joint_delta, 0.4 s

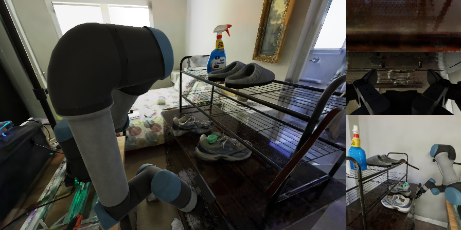R joints -239 -42 133 -199 -59 -58, 462 -266 -107, 57 4 -82, 7 -100 0, 85. Camera 265 -545 474, 22 87 -44, 97 -25 -3

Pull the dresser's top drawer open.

R500500500500500501460
